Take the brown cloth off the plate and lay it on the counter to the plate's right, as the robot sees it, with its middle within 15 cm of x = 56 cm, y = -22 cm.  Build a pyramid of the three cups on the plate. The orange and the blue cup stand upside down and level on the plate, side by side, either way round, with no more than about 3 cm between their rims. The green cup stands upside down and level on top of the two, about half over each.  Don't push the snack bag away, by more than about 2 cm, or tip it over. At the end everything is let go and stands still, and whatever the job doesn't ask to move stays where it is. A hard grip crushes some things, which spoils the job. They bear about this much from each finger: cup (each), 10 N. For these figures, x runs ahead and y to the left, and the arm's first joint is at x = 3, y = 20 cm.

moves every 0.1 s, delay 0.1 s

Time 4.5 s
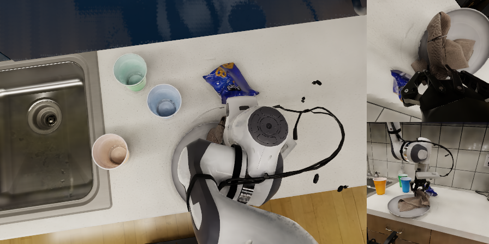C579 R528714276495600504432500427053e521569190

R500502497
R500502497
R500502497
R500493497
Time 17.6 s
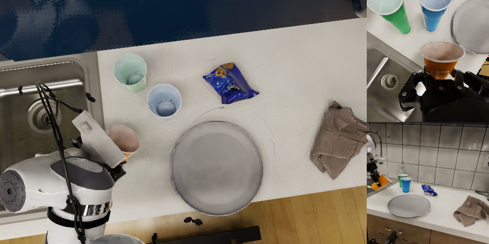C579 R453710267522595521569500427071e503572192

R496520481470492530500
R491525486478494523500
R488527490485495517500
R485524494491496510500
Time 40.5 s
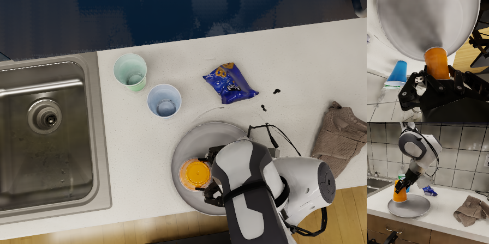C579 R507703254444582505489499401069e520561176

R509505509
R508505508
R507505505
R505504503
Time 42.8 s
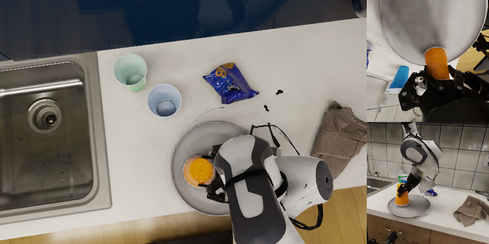C579 R510709256445583507487499401069e519564181

R500507503
R501508503
R501508503
R501507502501499499518
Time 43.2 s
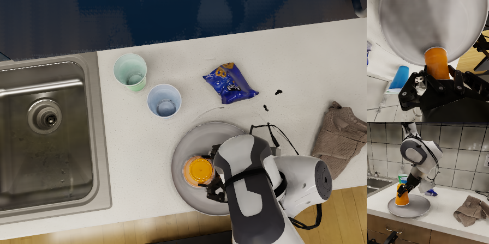C579 R510710256445583507487499401069e519564182

R501505502501499499518
R501504501500499499516
R501503501500500499507
R507494500
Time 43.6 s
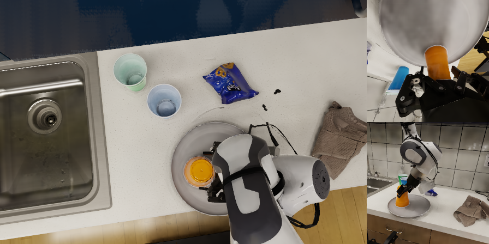C579 R510711256446584507488500401087e519564183

R512485498
R521466496
R528448494
R524440493
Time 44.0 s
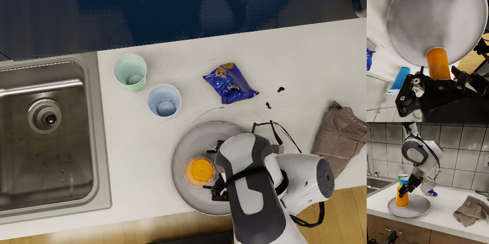C579 R513709257447585507489501401087e520564181

R517439492
R500451494498496494500
R486464496496491485500
R472475501496485474500
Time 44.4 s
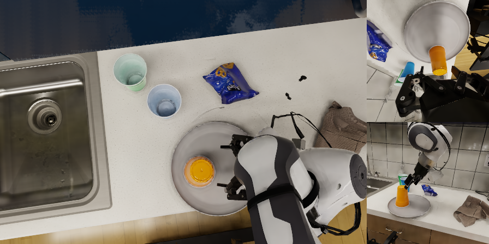C579 R519695259450586507491503400087e522559171

R464482508498482467500
R460487514501481462500
R461491517504480461500
R464494519508480461500
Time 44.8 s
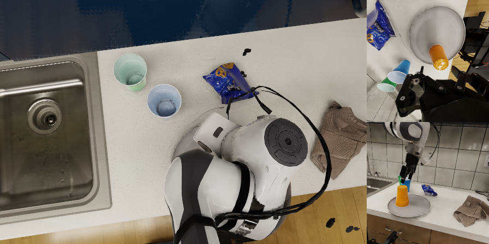C579 R511690261476597498510501400087e519558166

R467496521510480461500
R468500523513480460500
R468502526516479460500
R465504529520478460500
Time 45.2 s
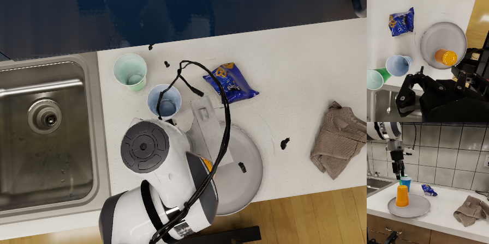C579 R498689267521597509538501407087e512558168

R465504530522478460500
R464504532527478461500
R462503533530478462500
R462504533533478465500
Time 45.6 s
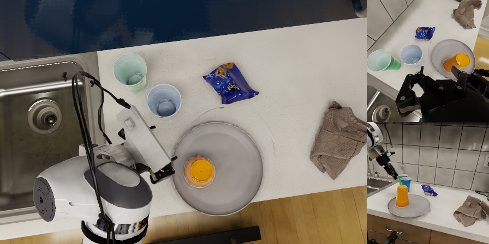C579 R486691274551577539561499421087e501563174

R461506533535478468500
R468512531529482477500
R475518529523487485500
R488530527515493492500
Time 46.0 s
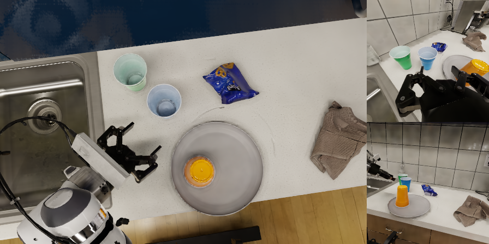C579 R476696280558545568577497437087e486572181

R498539526510497496500
R503536523508499499500
R505530519507499500500
R503515515506499500500
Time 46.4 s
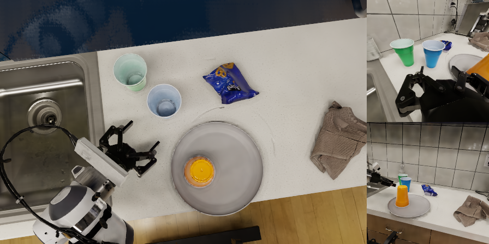C579 R475708284557538573580497439087e478581188

R501503513505499500500
R500495511505499501500
R500491510505499501500
R501491509505499501500
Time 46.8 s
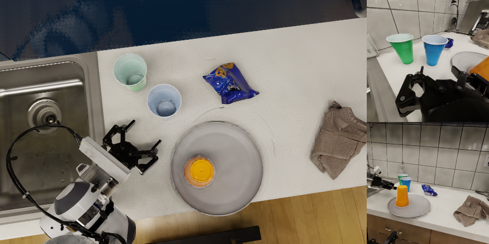C579 R475713286557537573580497439087e476586191

R501491508505499501500
R502492506504499500500
R501495503
R500497501
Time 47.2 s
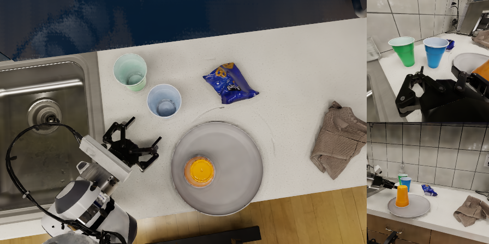C579 R475711288556535575580500440087e476586191

R500498499
R500499499
hold
R500499498
R500499498
R500499498
R500499498
R500499498
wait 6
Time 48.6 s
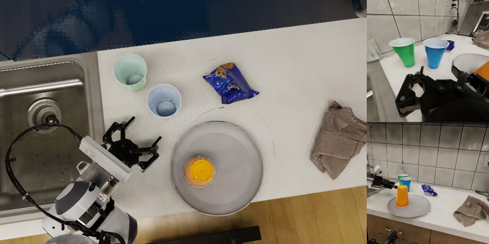C579 R475711288556534575580500440087e476586191

R504501505
R507503510
R514508521
R520514530
R522521536
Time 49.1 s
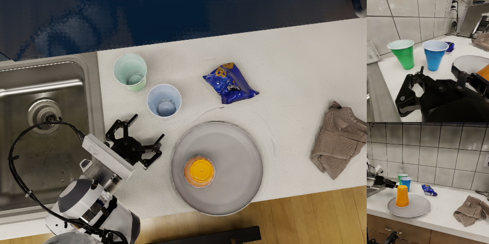C579 R478710290557532576580499440087e476586192

R523526540498500502500
R520528538498500503500
R516528536498500503500
R510525528499500502484
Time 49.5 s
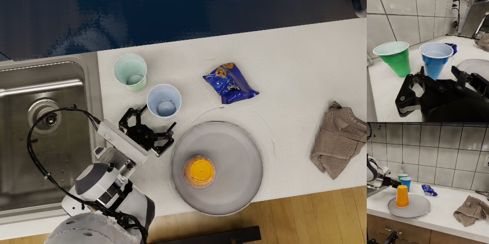C579 R486712299557532576580499440087e478589196

R505522522499500502484
R501519516499500502485
R498517512
R498516510498499502500
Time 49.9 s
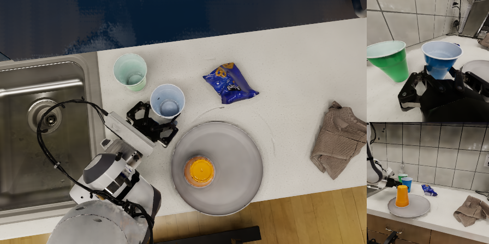C579 R489715303557532576580500440071e479592199

R499515509498499502500
R499504509498500502500
R499494508498500503500
R499479506496500504500
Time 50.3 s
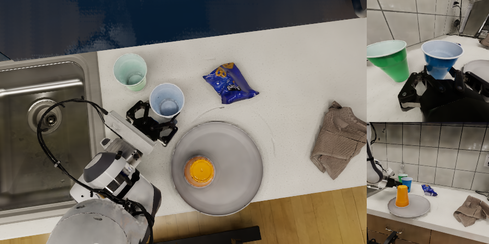C579 R488715304557532576580500440071e479592199

R499467503493500505500
R496466495482500512500
R495470486473500518500
R492482476463500525500
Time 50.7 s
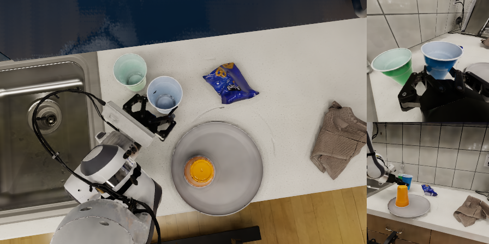C579 R487709306554542573580502440071e484586197

R488491469458499530500
R485500467459498530500
R486501474469497524500
R485506475471496522500
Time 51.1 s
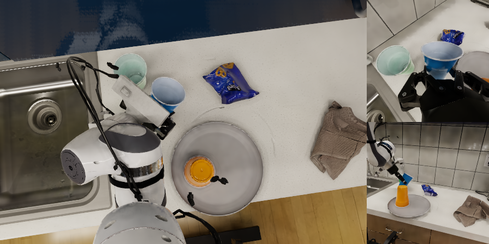C579 R484706300538579548578501438071e498576194

R485507479477496517500
R482512477472496522500
R480515475467497526500
R482520477464497527500
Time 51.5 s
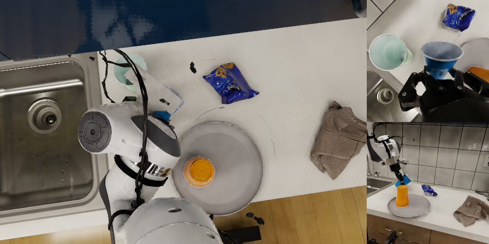C579 R480709293519595524578500438071e508575196

R484524484466497527500
R484529494475497522500
R484532500482497517500
R484529502489497511500
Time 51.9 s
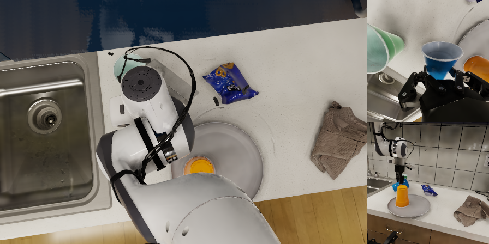C579 R479714287497600495579499438071e518579202

R485523502493498507500
R486513503495498505500
R489505503497498504500
R491500503497498504516
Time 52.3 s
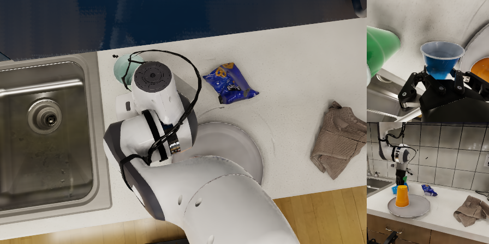C579 R477722287493599489579499438071e520585207

R493499503498498503516
R493498502501498500515
R493497502505498497505
R495495501517498488500
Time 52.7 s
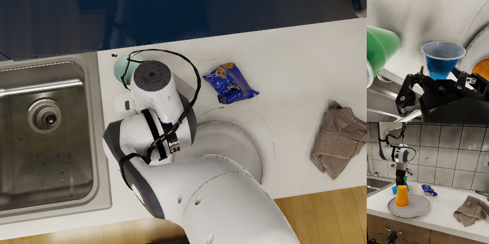C579 R477722287492599490579500439087e519585207

R497492501528499479500
R499490496534500474500
R497485490529500479500
R498482489528501480500
